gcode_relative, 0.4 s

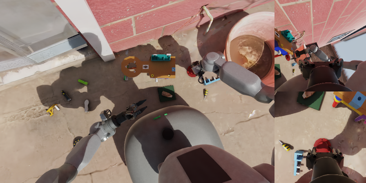R 385 -330 15, 2 -3 -100, 98 19 1, 56. L 285 64 303, 21 -96 20, -33 13 94, 95. Camera 312 99 1142, 5 -2 -100, -32 -95 0

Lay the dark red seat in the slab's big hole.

T1 G91 G1 X0.0 Y0.5 Z20.0 A0.0 B0.0 C0.0 S14.5
T2 G91 G1 X0.0 Y0.0 Z0.0 A0.0 B0.0 C0.0 S95.4
